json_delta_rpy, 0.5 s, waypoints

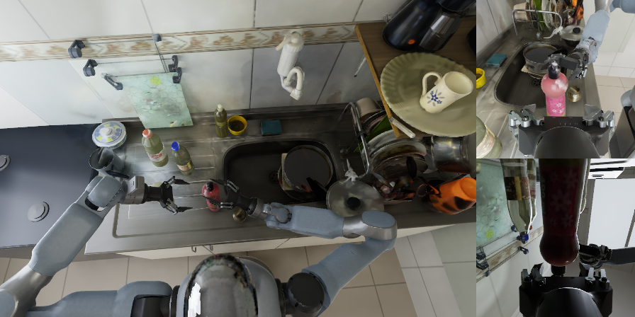R 369 60 387, 34 87 34, -93 37 0, 69. L 351 132 365, 9 -76 -64, -99 -12 0, 95. Camera 70 -37 1266, 43 -2 -90, -7 -100 -1

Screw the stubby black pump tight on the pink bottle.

{"right": {"position": {"x": -3.8, "y": -8.3, "z": 5.4}, "rotation": {"roll": 0.2, "pitch": -0.2, "yaw": 0.2}, "grip": 0.67}, "left": {"position": {"x": 0.0, "y": 0.0, "z": 0.1}, "rotation": {"roll": 0.1, "pitch": 0.1, "yaw": -0.1}, "grip": 0.93}}
